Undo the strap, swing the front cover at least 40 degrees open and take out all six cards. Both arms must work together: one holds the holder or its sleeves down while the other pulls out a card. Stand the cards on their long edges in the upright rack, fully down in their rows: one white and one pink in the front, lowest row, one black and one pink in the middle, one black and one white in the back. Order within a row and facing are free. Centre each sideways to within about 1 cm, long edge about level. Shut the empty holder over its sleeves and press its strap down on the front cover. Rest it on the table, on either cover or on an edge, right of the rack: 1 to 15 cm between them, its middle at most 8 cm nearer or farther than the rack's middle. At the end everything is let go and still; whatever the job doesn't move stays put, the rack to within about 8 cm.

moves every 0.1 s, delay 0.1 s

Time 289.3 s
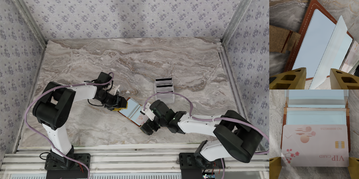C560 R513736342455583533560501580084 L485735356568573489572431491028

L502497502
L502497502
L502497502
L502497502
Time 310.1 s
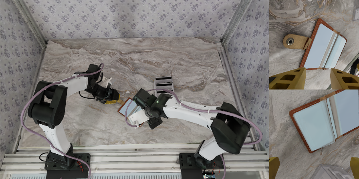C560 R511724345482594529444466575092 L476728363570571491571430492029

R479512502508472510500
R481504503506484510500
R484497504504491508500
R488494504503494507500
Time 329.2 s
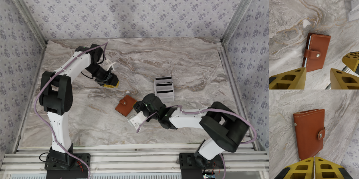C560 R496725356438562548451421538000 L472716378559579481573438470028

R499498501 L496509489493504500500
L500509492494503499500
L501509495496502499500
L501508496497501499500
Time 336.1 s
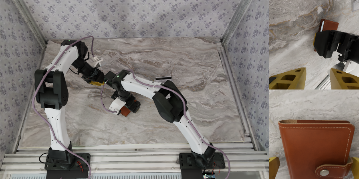C560 R486738363503600499420503560092 L458712378559577474571436471028

R495504505
R496503504
R498502503
R498500502
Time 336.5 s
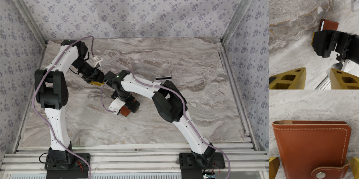C560 R485739364502600500420502560092 L458712378559577474571436471028

hold
hold
hold
R500500500500500499495
R500500500500500500495
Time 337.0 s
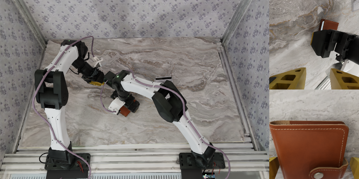C560 R485740364502600500420501560091 L458712378559577474571436471028

R500499500500501500494
R500498501500501500494
R500498500500500500494
R500498500500500500494
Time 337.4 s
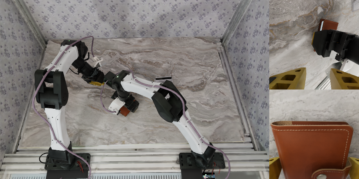C560 R485740364502600500420502560083 L458712378559577474571436471028

R499498500500500500494
R500498500500500500495
R500498501500501500507
hold
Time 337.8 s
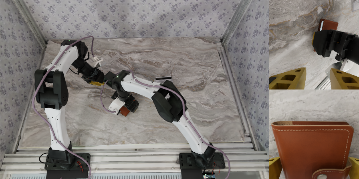C560 R485740364502600500420502560082 L458712378559577474571436471028

hold
hold
hold
hold
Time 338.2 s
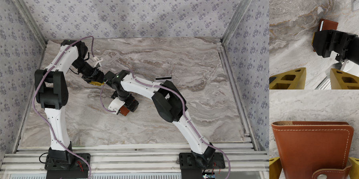C560 R484740364501600500420501560082 L458712378559577474571436471028

hold
R502497499
R502495499500500501500
R503487500502501503500
R505479501504501505500
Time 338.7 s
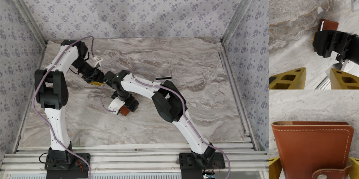C560 R485739364502600500420502560082 L458712378559577474571436471028

R505479501504501505500
R502478503504501505500
R498480506504501505500
R498483506504501505500
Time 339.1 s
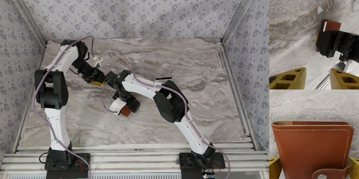C560 R486738363502600500420502560082 L458712378559577474571436471028

R498483506504501505500
R498483506504501505500
R498484505504501505500
R498489503503501503500
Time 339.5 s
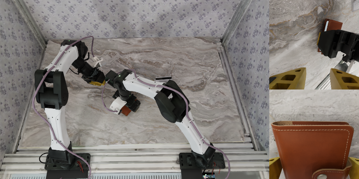C560 R486736364501600501420500561082 L458712378559577474571436471028

R498496502
R499502500
R500504500
R500504499
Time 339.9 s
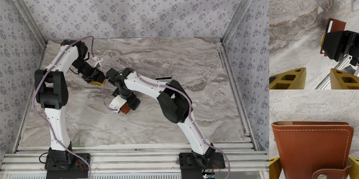C560 R486733364498600503421496561082 L458712378559577474571436471028

R500504499
R500503499
R500503499
R500503499
R500503499
R500503499
R500503499
R507490501501501502500
R514476503503502504500
R528461506504506505500
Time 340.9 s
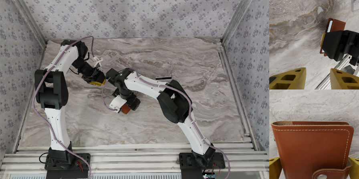C560 R487734364498600503421497561082 L458712378559577474571436471028

R536442513506509507500
R542435516507511508500
R548440513506511506500
R558458508502513502500
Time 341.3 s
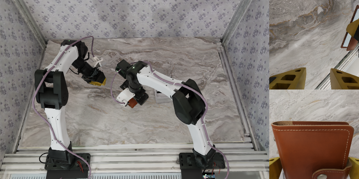C560 R497720369492599510428488568082 L458712378559577474571436471028

R564471506499514500500
R571484507497516499500
R575490508497517499500
R575492508497517499500
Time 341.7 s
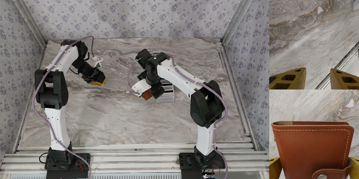C560 R518712374494599512442487580082 L458712378559577474571436471028

R573492508497516500500
R571492509498515500500
R571492508498515500500
R570493507497514500500
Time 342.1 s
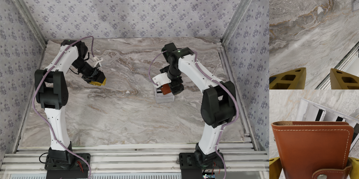C560 R543712380498599510463490592082 L458712378559577474571436471028

R570492506497514501500
R563500505497512501500
R555507507496511501500
R539524507494507501500
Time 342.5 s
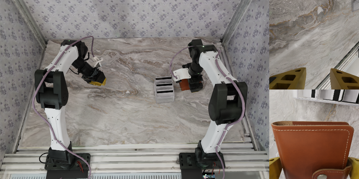C560 R568712383501600508484492598082 L458712378559577474571436471028

R529540507491505501500
R518548505492502501500
R512549506496501501500
R505547504
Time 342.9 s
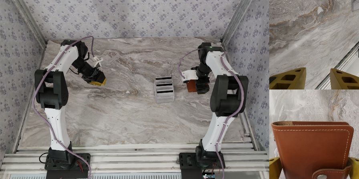C560 R578723384502600499493501600082 L458712378559577474571436471028

R502546504
R501536505
R501526506
R501517506
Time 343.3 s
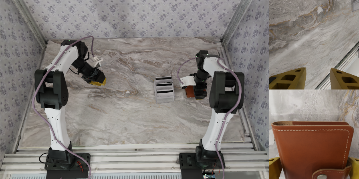C560 R579736384502600497494503600082 L458712378559577474571436471028

R501515504
R501513501
R500511499
R500509498
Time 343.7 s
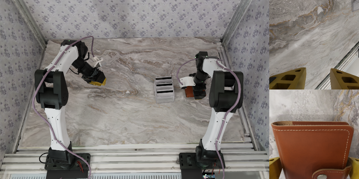C560 R579738386502600500494500600082 L458712378559577474571436471028

R500507497
R500507497498498501500
R500507496498498501500
R500506497
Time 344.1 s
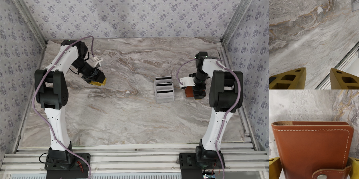C560 R579738386502600500494500600082 L458712378559577474571436471028

R500505497
R500502499
hold
hold
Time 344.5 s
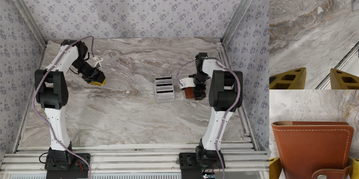C560 R579740385502600499492501600082 L458712378559577474571436471028

R500500500499500500514
R499500500499500500511
R499500500500500500507
hold
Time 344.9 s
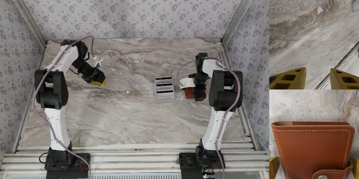C560 R579740385501600499492502600092 L458712378559577474571436471028

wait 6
R500492500
R500484500
R500476500
R500467501
R504455504
R507447506
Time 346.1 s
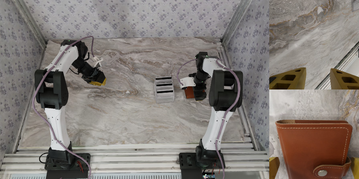C560 R579738385501600497492503600092 L458712378559577474571436471028

R512440507
R516438505
R518438503
R517441500497499500500
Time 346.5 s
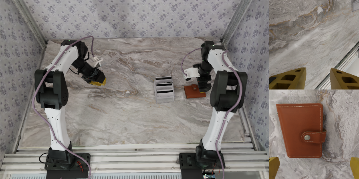C560 R583723392502600502493498600092 L458712378559577474571436471028

R511461494495499500500
R505484488493499501500
R500503483490499501500
R500505487492499501500
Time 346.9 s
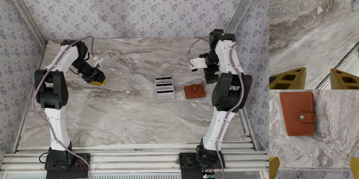C560 R586709394502600505493495600092 L458712378559577474571436471028

R501503492495500501500
R501501494497500500500
R501501496
R501500498
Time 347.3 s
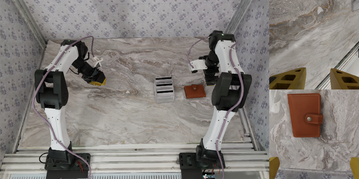C560 R586710391502600500492500600092 L458712378559577474571436471028

hold
hold
hold
hold
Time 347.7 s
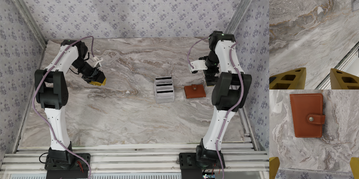C560 R586710391501600498492502600092 L458712378559577474571436471028

hold
hold
hold
hold
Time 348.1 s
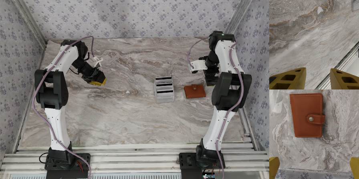C560 R586710391501600498492502600092 L458712378559577474571436471028

hold
hold
hold
hold
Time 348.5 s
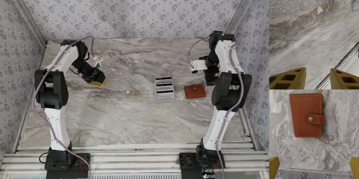C560 R586710391501600499492502600092 L458712378559577474571436471028

hold
hold
hold
hold
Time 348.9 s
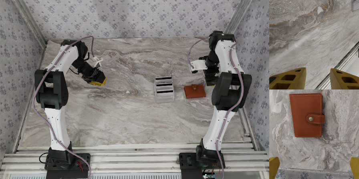C560 R586710391501600499492502600092 L458712378559577474571436471028

done
